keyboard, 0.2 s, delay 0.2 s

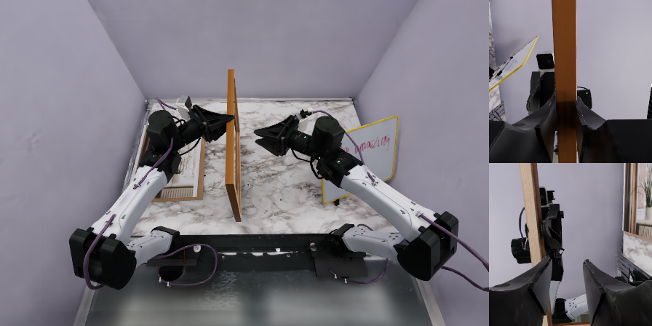R 49 517 390, -83 11 55, 9 99 -8, 37. L -46 480 420, 79 -2 62, -5 -100 2, 20. Camera 853, 0 87 49, 100 0 0

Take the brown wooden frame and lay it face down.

R> a3 r4 L> x20
